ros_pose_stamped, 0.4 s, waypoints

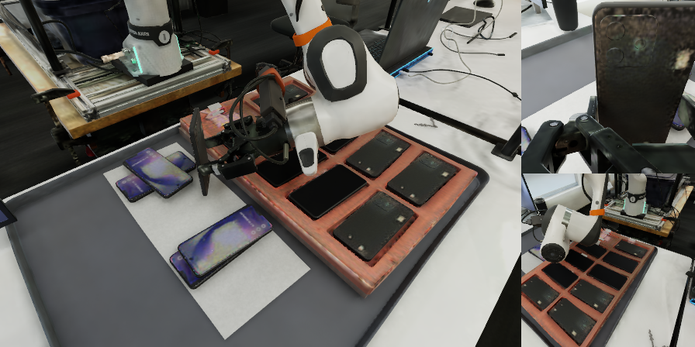R 498 -230 100, -67 -66 -35, -69 72 -2, 75. Camera 858 -480 466, -47 54 -69, 74 67 2
pose: {position: {x: 0.4984, y: -0.2303, z: 0.1004}, orientation: {x: 0.301, y: -0.764, z: 0.221, w: 0.525}}
gripper: {position: 0.0750}

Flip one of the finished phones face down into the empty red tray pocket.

pose: {position: {x: 0.4728, y: -0.1970, z: 0.1727}, orientation: {x: 0.388, y: -0.795, z: 0.167, w: 0.435}}
gripper: {position: 0.0441}
